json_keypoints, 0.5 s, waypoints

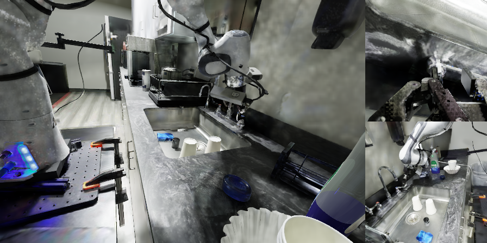R 730 6 96, 45 17 -88, -35 94 0, 36. Camera 205 -476 299, 42 82 -39, 90 -41 11
{"arm": {"points": [676.3, -15.2, 200.8, 740.4, -20.9, 95.6, 720.4, 31.9, 95.8]}}

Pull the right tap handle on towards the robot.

{"arm": {"points": [666.1, -11.1, 206.8, 728.3, -19.0, 100.7, 709.8, 34.1, 100.8]}}
